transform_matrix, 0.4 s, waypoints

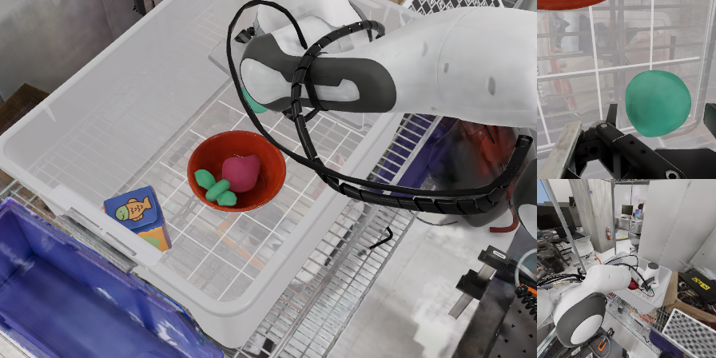R 835 -185 50, 30 -7 -95, 95 2 30, 83. Camera 385 388 840, 34 -45 -83, -80 -60 0
matrix: -0.001 0.953 0.303 0.835 0.997 0.024 -0.073 -0.185 -0.077 0.302 -0.950 0.050; gripper: 0.083

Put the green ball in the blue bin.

matrix: 0.013 0.951 0.310 0.839 0.997 0.009 -0.071 -0.184 -0.071 0.310 -0.948 0.032; gripper: 0.082
